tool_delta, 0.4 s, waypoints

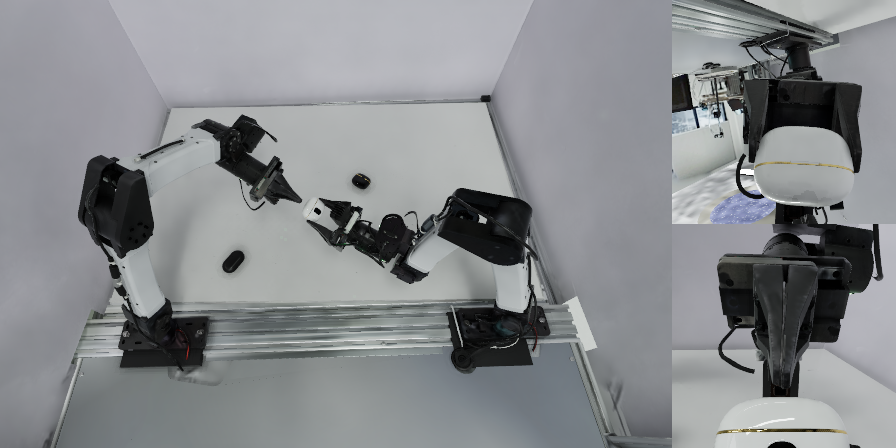R -52 695 421, -87 -13 47, 49 -21 85, 54. L -102 666 442, 84 33 -43, 50 -18 85, 0. Camera 876, -1 87 49, 100 2 0

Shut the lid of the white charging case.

R500500500500500500489 L487503496499500503500
